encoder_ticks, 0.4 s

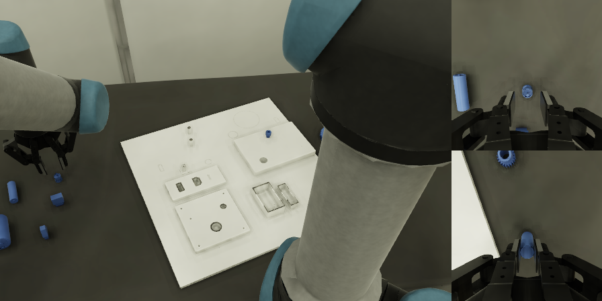R joints -222 -94 140 -136 -90 -41, 346 -377 56, 0 0 -100, 0 -100 0, 15. L joints -194 -76 121 -135 -90 -29, 501 261 52, 0 0 -100, 26 -97 0, 29. Camera -127 22 700, 68 -13 -72, -17 -98 1
-473,982,3642,498,1024,1577,15,-161,1186,3421,514,1026,1716,29

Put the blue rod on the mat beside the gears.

-474,985,3645,492,1024,1576,5,-161,1186,3421,514,1026,1716,29
